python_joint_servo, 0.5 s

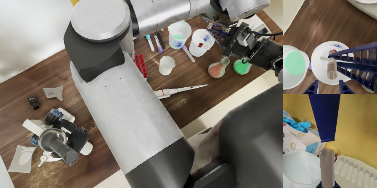R joints 19 -45 29 -116 -50 -16 -137, 346 -167 149, 89 45 -10, 46 -82 36, 10. L joints -93 25 -71 -99 68 72 46, 340 -145 212, 24 -36 -90, -83 -56 0, 24. Camera 109 235 759, 23 -13 -97, -48 -88 0
right.servo_j([0.338, -0.782, 0.503, -2.031, -0.876, -0.285, -2.398])
right.gripper.move(0.010)
left.servo_j([-1.626, 0.430, -1.247, -1.734, 1.189, 1.256, 0.808])
left.gripper.move(0.024)

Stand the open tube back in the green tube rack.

right.servo_j([0.329, -0.771, 0.498, -2.028, -0.879, -0.274, -2.403])
right.gripper.move(0.000)
left.servo_j([-1.597, 0.388, -1.283, -1.672, 1.146, 1.214, 0.824])
left.gripper.move(0.025)
